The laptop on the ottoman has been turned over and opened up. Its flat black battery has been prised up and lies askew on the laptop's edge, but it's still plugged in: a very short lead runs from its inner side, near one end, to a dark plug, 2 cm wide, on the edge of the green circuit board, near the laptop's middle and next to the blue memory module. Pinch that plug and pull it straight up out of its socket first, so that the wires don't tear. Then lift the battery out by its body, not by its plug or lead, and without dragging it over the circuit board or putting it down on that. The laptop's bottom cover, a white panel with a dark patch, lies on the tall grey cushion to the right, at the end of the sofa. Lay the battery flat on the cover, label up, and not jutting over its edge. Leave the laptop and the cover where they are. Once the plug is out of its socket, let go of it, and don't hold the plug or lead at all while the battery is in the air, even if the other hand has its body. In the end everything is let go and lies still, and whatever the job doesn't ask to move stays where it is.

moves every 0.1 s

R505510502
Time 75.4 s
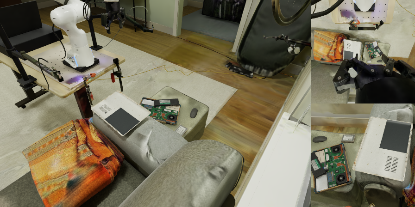C541 R448599509494600505559500581088e354512572

R510520504
R519539508
R528554512500502500500
R536569516500508500500
R541578518500512500500
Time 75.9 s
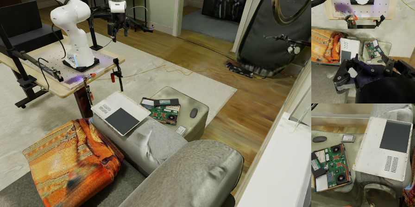C541 R455614512494600503561501579088e361510568

R543584519500519500492
R544585519500524500492
R544586518500529499483
R544586518500533499490
R544587518500536499481
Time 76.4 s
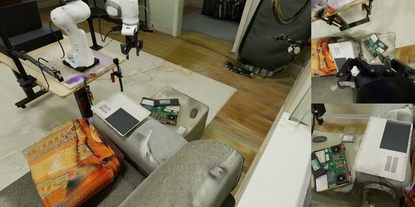C541 R469645518497600503582501557070e385510556

R544588518500538499490
R544588516499539500480
R545589513499539500489
R545591512499537500480
R544593510498536500489
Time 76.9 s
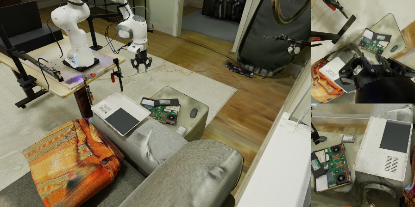C541 R480673525499600503599500517049e410518543

R542595508498533500480
R542596507497530501489
R540597506497524500488
R539598504497520500500
R536599503498513500500
